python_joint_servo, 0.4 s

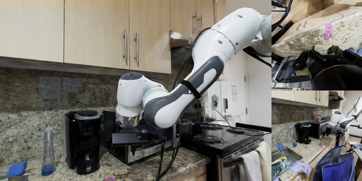R joints -5 6 14 -122 -38 139 86, 619 36 156, 32 -33 -89, 75 66 2, 74. Camera 290 522 395, 48 -87 4, -88 -48 -1
arm.servo_j([-0.083, 0.099, 0.246, -2.134, -0.656, 2.421, 1.498])
arm.gripper.move(0.074)

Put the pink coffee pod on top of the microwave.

arm.servo_j([0.003, 0.260, 0.263, -1.972, -0.730, 2.301, 1.673])
